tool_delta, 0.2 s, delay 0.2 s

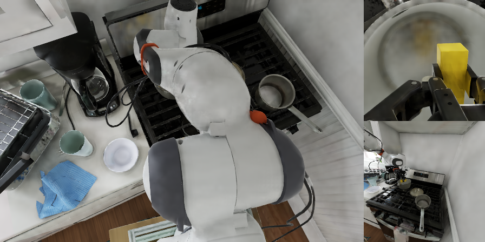R -29 752 477, -13 99 1, -99 -13 10, 27. Camera 894, 2 94 35, 100 -2 0

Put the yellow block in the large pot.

R493501572500499499473
